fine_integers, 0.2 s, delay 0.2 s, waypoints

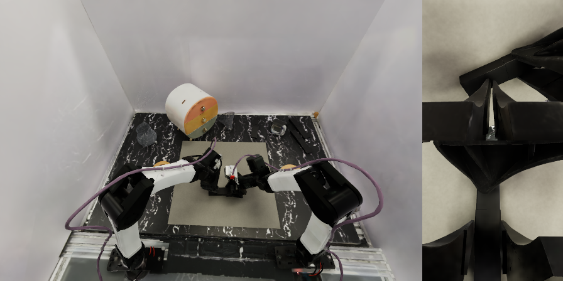R 260 -44 24, 0 88 -48, 100 0 0, 34. L 263 6 35, 21 -37 -90, -28 -91 31, 0. Camera -81 8 817, 62 2 -78, -1 -100 -3
26023,-4352,2437,-15632,-15670,-9283,3392,26293,608,3515,27444,-3368,3680,0

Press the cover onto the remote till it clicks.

26037,-4369,2433,-15569,-15666,-9300,1802,26862,328,4554,27528,-3217,3532,0
